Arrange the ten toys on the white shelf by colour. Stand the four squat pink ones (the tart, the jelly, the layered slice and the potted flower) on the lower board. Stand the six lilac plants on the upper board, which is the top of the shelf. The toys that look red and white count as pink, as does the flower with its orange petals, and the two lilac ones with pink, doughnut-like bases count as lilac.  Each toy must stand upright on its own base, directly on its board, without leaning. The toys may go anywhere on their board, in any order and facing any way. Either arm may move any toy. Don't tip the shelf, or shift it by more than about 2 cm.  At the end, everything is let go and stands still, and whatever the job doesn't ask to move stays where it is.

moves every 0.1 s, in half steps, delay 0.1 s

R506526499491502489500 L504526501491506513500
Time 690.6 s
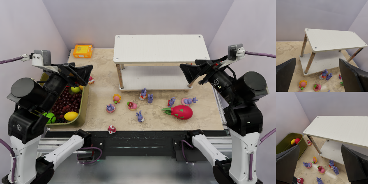C562 R547613340450493586581532549086 L445614337536494593587467464086

R514552497482506481500 L512552500482512527500
R524590492468508465500 L519590500471524548500
R535614487459510454500 L527614496462536561500
R549636477451514444500 L527628492458550568500
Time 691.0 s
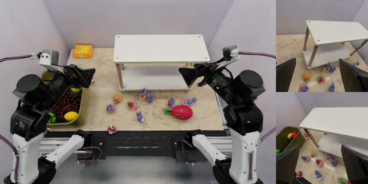C562 R548622339451509587584530545086 L446624340540512591590476464086

R558650471447516439500 L530634484457558570500
R565660464443516438500 L527634477456568567500
R569658457441514437500 L529632471458574563500
R570646460443512441500 L521616471465574556500
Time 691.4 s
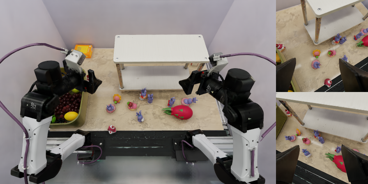C562 R555643336463543582593518533086 L450646341551549571584492446086

R564636461445510445500 L516602472470572550500
R555610467453508455500 L512576472479564539500
R546586470463506461500 L509558472486556529500
R536552478479504474500 L506526473495540516500
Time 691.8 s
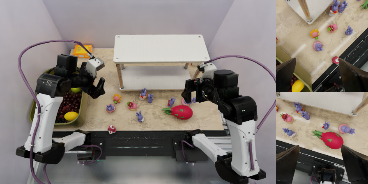C562 R562660331477569569596506526086 L451662342552572545567497426086

R524528485489502483500 L505508477498528506500
R517512492496500488500 L508498481500518500500
R513506494499500490500 L508494484501512498500
R511504495500500493500 L509492487502510497500
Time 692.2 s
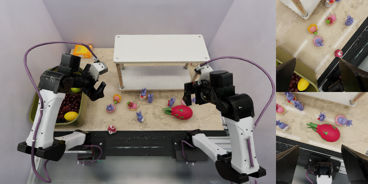C562 R563663330481573566597502525086 L451664340553575540561499421086

R511504498500500493500 L508492488502508497500
R508504498 L508492488502508497500
R507502497 L506492492502506497500
R502502497 L504492493
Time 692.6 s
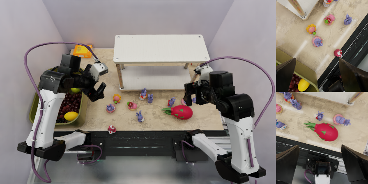C562 R564663330483574566597500526086 L452664339555575538558499419086

L502492497
L501492498
L500494500
L499496502
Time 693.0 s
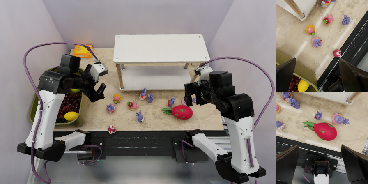C562 R565664330484574565597499525086 L453663339556574538557499418086

hold
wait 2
R506518509493492496500 L491524528501480503500
R515536517488482490500 L485548552503464507500
R526562529481466482494 L474586591507438507500
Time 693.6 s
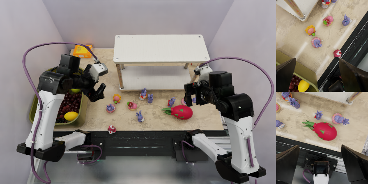C562 R566666330484575564596498526086 L452664340554574540560500420086

R531576540478450478494 L463612622512418508500
R533590548477432480493 L457622649523402505500
R532592553481420485500 L453616666534394503500
R535590559489412491500 L452606674546392499500
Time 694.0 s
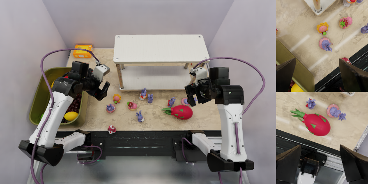C562 R574680335484588545590494544078 L448685352533577555583504445086

R536590562496406495500 L450598678557390494500
R535588564503402499500 L448592674562394493500
R536592565505402503500 L449586665568396492500
R540598567506400506500 L449570653573404491500
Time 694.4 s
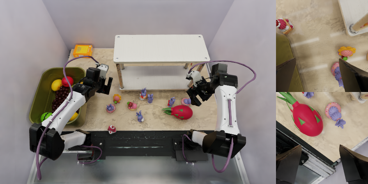C562 R582696342471592527566498575078 L442706372502567574598513486086

R541602568506400509500 L449558643578408491500
R537594563508406510500 L451544626578416491500
R532586557508412510500 L451530611578422491500
R523562549511426509500 L455512586570436491500
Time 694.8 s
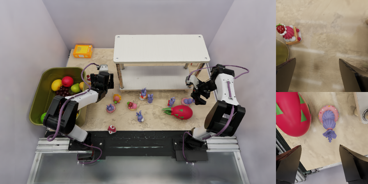C562 R589714351461592508529504596078 L438722390474548584597513522086

R519542541511440509500 L458500563562446493500
R512516529513460506500 L465482535548460493500
R505500518508478506500 L473472516536470493500
R500490507507488504500 L480470506525478495500
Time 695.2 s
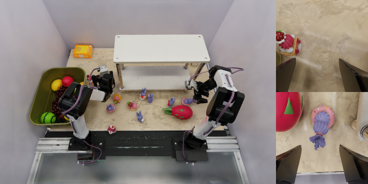C562 R591721356458591501505501600078 L436725397461531586592506540086

R501488503504496505500 L482480498517482497500
R500490500 L483490493511486498500
R500490500 L484494495508488498500
R498490499 L486498493506490499500
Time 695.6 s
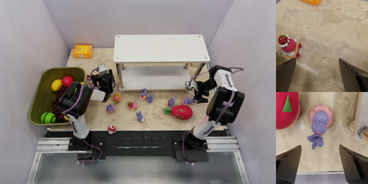C562 R592720356458591502502499600078 L435722398458526587590501544086

R495492497 L488504492503492499500
R492496494497500505500 L492508490
R490498493497500505500 L494512491
R493498496 L499510494
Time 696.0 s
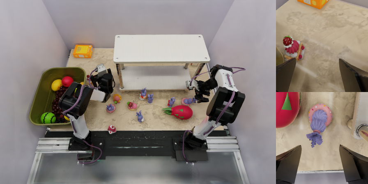C562 R592719356458591502502499600078 L433722398454524586588500547086

R495500497 L501508498
L503506499
L503504499
hold
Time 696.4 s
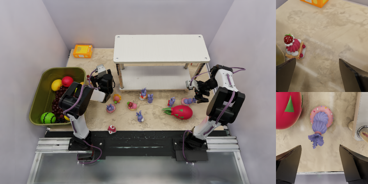C562 R591719356456590502502499600078 L433722397454525585588500547086

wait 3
L489516498497496501500
L479532496497490501500
L470546495497484501500
L463550495500480500500
L458544499506474499500
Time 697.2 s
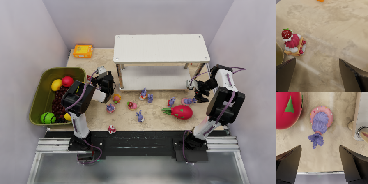C562 R591719356456590502502499600078 L432730396452528583587504549086

L450536503508468498500
L445526511509460497500
L444514520511456498500
R496512499 L448498535511454498500
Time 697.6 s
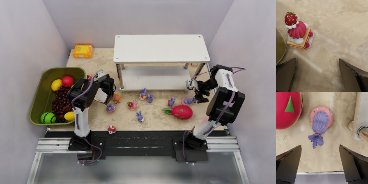C562 R591719356456590502502499600078 L427737396441528576579503561086

R489524498 L447500537507454500500
R482540498 L452496543503462502500
R479550498 L458498546501470503500
R477554506 L464498548498480503500
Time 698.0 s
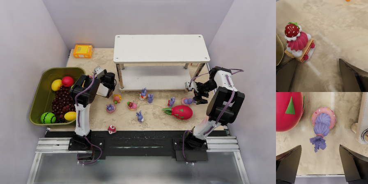C562 R590724354456590500501501600078 L422737404429526566568500573086

R479556510 L471498551498486503500
R484550513 L479496553498492503500
R486548514503506499500 L486496558498496503500
R488538514 L492496559
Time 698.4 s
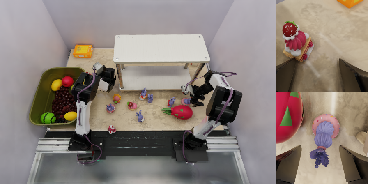C562 R587731354456590500501501600078 L420737412426525563565499576086

R490532512 L497498563496502502500
R489524509 L504498560494506501500
R490520508 L509498556493510503500
R489516505 L505500539493508503500
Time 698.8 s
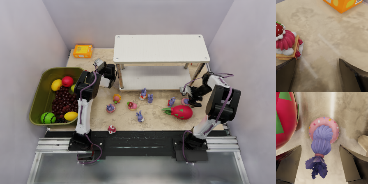C562 R586735355457590501502500600078 L422737420427524564566498575086

R492512502 L499500523493506503500
R493508500 L494498513493504503500
R494506501 L493498510
R494504501 L493498510
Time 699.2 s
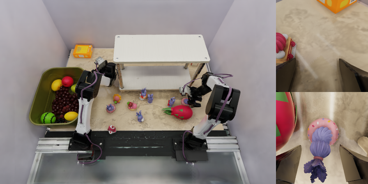C562 R586736355457590502502499600078 L423737422428525565567499574086

R494504501 L493498510
R493504500 L493498507
R496504499 L494498506
R496502499 L496500502
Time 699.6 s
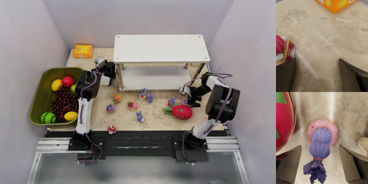C562 R585736356457590502503500600078 L422737423429526566568501573086

R500502500
hold
hold
hold
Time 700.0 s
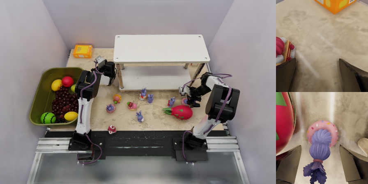C562 R585736356456590502503500600078 L422737423429526566568501573086

R500500500500498500460
R501500498500498500460
R500500500500498500460
R501498498500498500460
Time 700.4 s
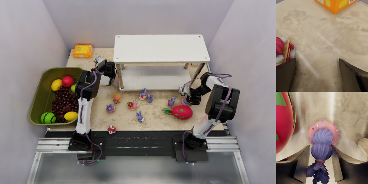C562 R585736356456590502503500600043 L422737423429526566568501573086

R501498498500500500460
R501498498500500500460
R500470500 L508496491500498500494
R500440500 L518492483499500502494
